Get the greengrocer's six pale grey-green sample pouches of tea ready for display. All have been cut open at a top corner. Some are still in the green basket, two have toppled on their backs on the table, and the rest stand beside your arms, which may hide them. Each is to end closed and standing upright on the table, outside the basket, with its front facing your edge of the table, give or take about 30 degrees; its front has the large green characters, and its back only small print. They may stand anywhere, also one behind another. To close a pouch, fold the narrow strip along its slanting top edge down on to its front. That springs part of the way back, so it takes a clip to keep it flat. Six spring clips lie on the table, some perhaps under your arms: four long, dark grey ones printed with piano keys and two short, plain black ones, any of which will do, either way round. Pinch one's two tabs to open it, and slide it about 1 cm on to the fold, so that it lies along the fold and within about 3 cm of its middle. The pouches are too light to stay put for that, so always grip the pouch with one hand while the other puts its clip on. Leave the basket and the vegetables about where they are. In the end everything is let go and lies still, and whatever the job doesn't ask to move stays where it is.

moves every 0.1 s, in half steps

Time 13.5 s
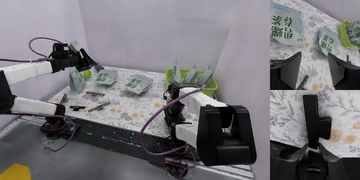C535 R547639362497596526600501510020 L436588440546528584579444475057

R436428581535412505490 L552586445449540526500
R405448587541384506490 L561576432445550527500
R387460590545376507490 L558566423447552526500
R375466582550376508490 L549558413446554524500
R366462579554376511490 L545548403446554522500
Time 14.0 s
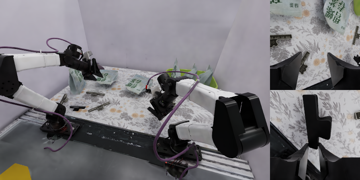C535 R531631372472590533573498568020 L445604430557562554582448474056

R355454571559376511490 L539540397445554521500
R347450565559376513490 L534534392443554519500
R342446558564374514490 L528524385441554518500
R338446551564374514490 L523514382440552516500
R337450547568374515490 L518502379438550514500
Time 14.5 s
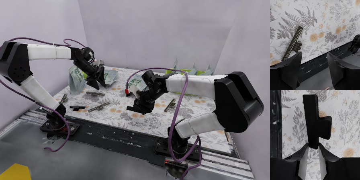C535 R509628379449582525517481597020 L451612416557581516581450469056

R332454546570372515490 L513494377435550513500
R335464549571376517490 L513484383437546510500
R336472551571378517490 L514476389437544510500
R353482547563396519490 L523482407448534505500
R369490536555410519490 L530490424459526502500
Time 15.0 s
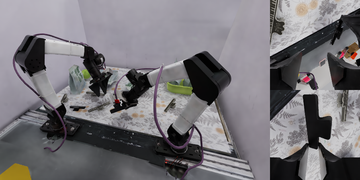C535 R482627387435575505451453574020 L456614399546584472578447467056

R398492523542432518490 L528500443475516498500
R419492513531448517490 L525504460484510496500
R442488507522464515490 L515500469488504495500
R455488503514476513490 L507502473487502497500
R465486501509484512490 L504500474487500499500
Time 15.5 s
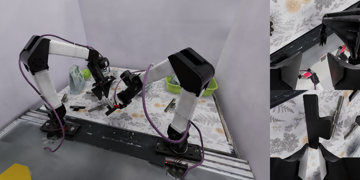C535 R474629390432573498438444555020 L459616394543583466576446464056

R470486497507488511490 L505494478487500497500
R472486497506490509490 L505494480489500497500
R474486496506490509490 L503494481489500497500
R474486496506490509490 L503494481489500497500
R477488498506490509490 L503492481487500499500
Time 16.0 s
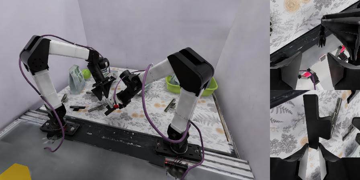C535 R472629390431573498438443553020 L459616393544583465576445465056

R479490497504492507490 L504492482489500499500
R485492500503494505490 L502494485492500500500
R492496500 L500496492
L497498495
L497498497
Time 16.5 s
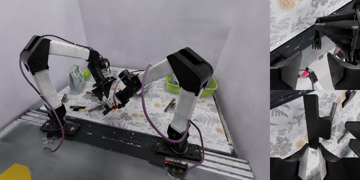C535 R470627390429570497438439550020 L460616392545581462575443466056

L495500497
R504502499
hold
hold
hold
hold
R502502499
R502502499
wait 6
R499498502498502501490 L500500500
R495492505501504502490 L501500498500502500500
R490484511501506504490 L501500496
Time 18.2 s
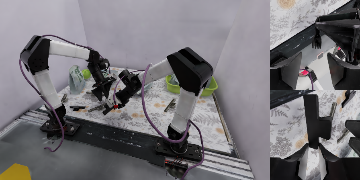C535 R469627390429570497438439550020 L459616391544581461575443467056

R485478514502508506490 L500500494500504500500
R480472520502508508490 L502500493
R478470520504508507490 L502500491500506500500
R480474520504508507490 L502500491500506500492
R484478517504508507490 L502500491500506500492
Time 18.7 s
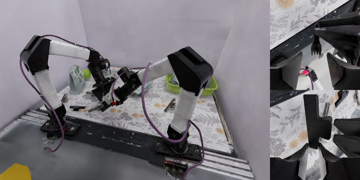C535 R467623391427568499441437550020 L460616391544581461575443466055

R487484514503506505490 L500500494500506500494
R489486513503506505490 L500500494
R490486515505506505490 L499500496
R491488513505506503490
R491490513505504503490
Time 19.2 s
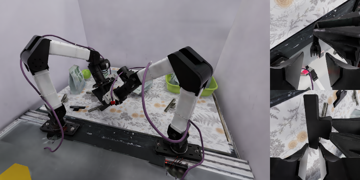C535 R466623392426568499442437551020 L460616390543581460575443465049

R491490515505504503490
R493490514505504503490
R495494512505504503490
R496496509
R498498507
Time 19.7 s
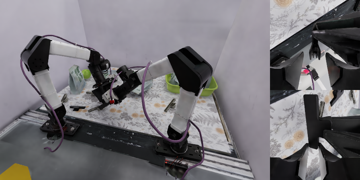C535 R465621393425566502443435550020 L459616390543581460574443464049

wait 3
R501502498
R501502498
R501502498
R501502498
R501502498
R501502498
R501502498
R501502498
R501502498
R501502498
R501502498
R501502498
R501502498
R501502498
L502500499500498500460
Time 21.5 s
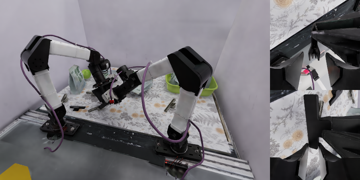C535 R465621394425566502444434550020 L460616390543581460574443464044

L500500500500500500460
R501502498 L500500500500500500462
L500500500500498500482
L500500500500498500484
L500500500500498500485
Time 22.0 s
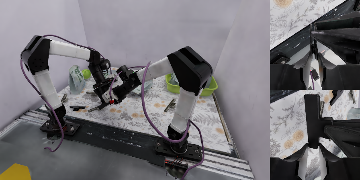C535 R465621393425567502443435550021 L460616390543581460574443464016

L500500500500498500485
L500500500500498500485
R502500499500500500516
R502500499498500501516
R507500496498500499516
R511500493497498497500 L500500500500500500490
R527490487495498497500 L499500498500500500490
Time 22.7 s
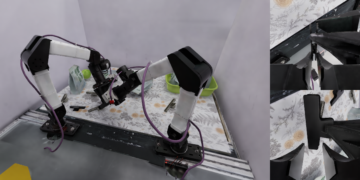C535 R465621393426567502443435551036 L460616390543581460574443465011

R542478485495496495500 L499500498500500500490
R548462487
R554450494501498502500
R545452497499500502500
R532458498499502502500
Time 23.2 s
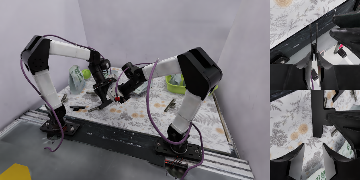C535 R472617392427568501442437552036 L460616390543581460575443465011

R544468511491514498512
R560472525484528496512
R602458552478554493509
R637444565469574494500
R663430563467588494500
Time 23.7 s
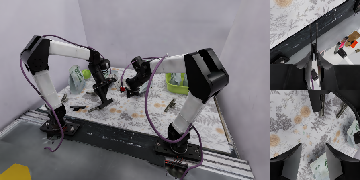C535 R485613399429570509452443567048 L460615390543581460574443465011

R678428555465594495500
R684434530464598495500
R686438515462602498500
R688440507459610502500
R687438505461616508500
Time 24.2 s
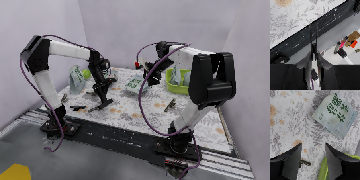C535 R522598411446574539509458591048 L460616389543581460574443465011

R683440512464622514500
R676444518465624517500
R671456536469626523500
R669468553470626527500
R671484569475626529500
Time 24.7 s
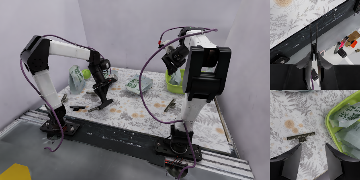C535 R552587419472577557568474568048 L460616389543581460574443465011

R672490581481626530500
R675502584487622530500
R679510583493618529500
R662514567498602523500
R647512556503588518500
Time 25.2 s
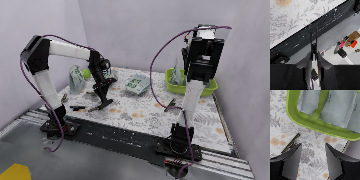C535 R586591436501582558600496504048 L460616389543581460574443465011

R613506538505564511500
R591496530507548504500
R565492520506532500500
R549490514505520497500
R536488509505514495500
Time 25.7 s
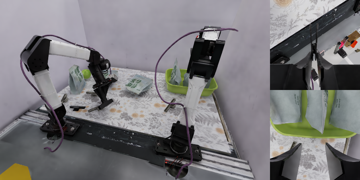C535 R597593441509582557598501482048 L460616389543581460574443465011

R528488505505510495500
R526488506505510495500
R526488504505508495500
R526488506505508495500
R524488504505506495500
